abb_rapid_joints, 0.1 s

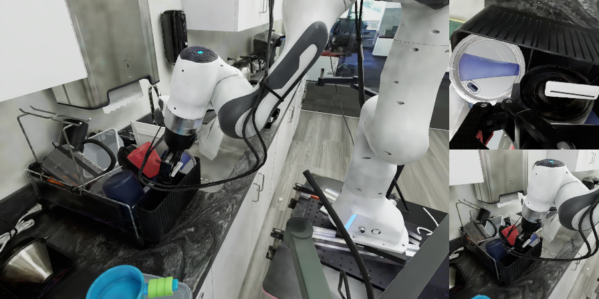R joints 12 0 19 -138 -24 153 31, 494 267 335, 36 -1 -93, -28 95 -12, 76. Camera 94 670 741, 42 -74 -53, -87 -49 0
MoveAbsJ [11.6,-0.4,18.6,-138.1,-23.9,153.1,30.7], vmax, fine, tool0;
g_MoveTo 76.1;

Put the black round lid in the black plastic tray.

MoveAbsJ [12.2,-7.3,18.0,-139.1,-15.9,148.1,21.6], vmax, fine, tool0;
g_MoveTo 36.5;
